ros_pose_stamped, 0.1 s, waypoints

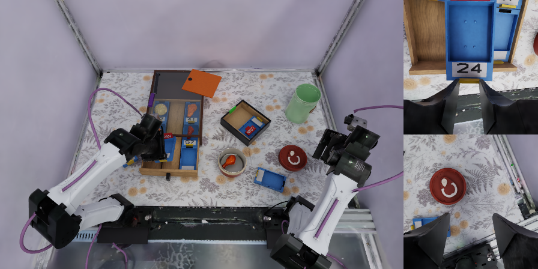R 175 -409 216, 63 -29 -72, -42 -91 0, 64. L 195 170 152, 41 -17 -90, 4 -98 21, 29. Camera -174 -3 966, 49 3 -87, 1 -100 -2
right_pose: {position: {x: 0.1755, y: -0.4093, z: 0.2160}, orientation: {x: 0.904, y: -0.199, z: 0.369, w: 0.081}}
right_gripper: {position: 0.0636}
left_pose: {position: {x: 0.1952, y: 0.1705, z: 0.1518}, orientation: {x: 0.973, y: 0.041, z: 0.206, w: 0.098}}
left_gripper: {position: 0.0294}

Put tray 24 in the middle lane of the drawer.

right_pose: {position: {x: 0.1759, y: -0.4091, z: 0.2160}, orientation: {x: 0.904, y: -0.197, z: 0.371, w: 0.082}}
right_gripper: {position: 0.0642}
left_pose: {position: {x: 0.1965, y: 0.1603, z: 0.1376}, orientation: {x: 0.972, y: 0.047, z: 0.199, w: 0.118}}
left_gripper: {position: 0.0000}
